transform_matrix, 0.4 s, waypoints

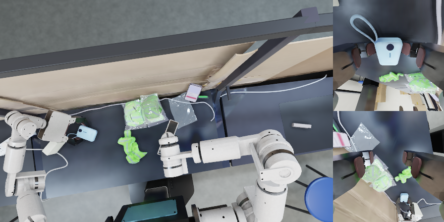R 360 -120 188, 1 0 -100, -85 53 -1, 101. L 461 377 16, -21 -33 -92, 85 -52 -1, 57. Camera 398 -116 1446, 7 -2 -100, -17 -99 0
right matrix: -0.528 -0.849 0.005 0.360 -0.849 0.528 -0.002 -0.120 -0.001 -0.006 -1.000 0.188; gripper: 0.101
left matrix: 0.475 0.854 -0.212 0.461 0.786 -0.521 -0.333 0.377 -0.395 -0.009 -0.919 0.016; gripper: 0.057

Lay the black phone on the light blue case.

right matrix: -0.529 -0.849 0.005 0.360 -0.849 0.529 -0.002 -0.120 -0.001 -0.005 -1.000 0.188
left matrix: 0.477 0.852 -0.214 0.461 0.785 -0.523 -0.332 0.377 -0.395 -0.009 -0.919 0.020; gripper: 0.101
